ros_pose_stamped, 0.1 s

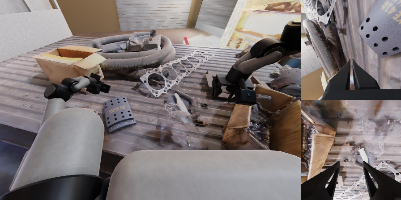R 359 -230 242, 0 0 -100, 21 98 0, 59. L 558 332 148, 63 -33 -71, -63 32 -71, 4. Base. Camera 65 61 536, 70 0 -72, 0 -100 0
right_pose: {position: {x: 0.3590, y: -0.2304, z: 0.2423}, orientation: {x: -0.104, y: -0.995, z: 0.000, w: 0.001}}
right_gripper: {position: 0.0585}
left_pose: {position: {x: 0.5582, y: 0.3323, z: 0.1479}, orientation: {x: -0.480, y: 0.789, z: -0.327, w: 0.199}}
left_gripper: {position: 0.0045}
base: {forward: 0.0000, left: 0.0000, turn_left: 0.000}

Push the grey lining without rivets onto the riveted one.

right_pose: {position: {x: 0.3590, y: -0.2303, z: 0.2424}, orientation: {x: -0.104, y: -0.995, z: 0.000, w: 0.001}}
right_gripper: {position: 0.0599}
left_pose: {position: {x: 0.5582, y: 0.3323, z: 0.1479}, orientation: {x: -0.480, y: 0.789, z: -0.328, w: 0.199}}
left_gripper: {position: 0.0050}
base: {forward: 0.0089, left: -0.0042, turn_left: 0.003}
